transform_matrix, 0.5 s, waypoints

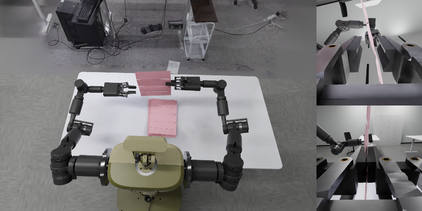R 533 -97 399, -1 100 -1, 100 1 -2, 1. L 525 125 314, -1 -100 8, 98 0 17, 22. Camera -142 -41 1379, 46 0 -89, 4 -100 2
right matrix: 0.016 1.000 -0.010 0.533 0.011 0.009 1.000 -0.097 1.000 -0.016 -0.011 0.399; gripper: 0.001
left matrix: 0.173 0.985 -0.014 0.525 -0.080 0.000 -0.997 0.125 -0.982 0.173 0.078 0.314; gripper: 0.022

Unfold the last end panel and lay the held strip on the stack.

right matrix: 0.015 1.000 -0.011 0.534 0.011 0.011 1.000 -0.099 1.000 -0.015 -0.010 0.401; gripper: 0.000
left matrix: 0.878 0.479 -0.011 0.522 -0.043 0.057 -0.997 0.134 -0.478 0.876 0.071 0.451; gripper: 0.024
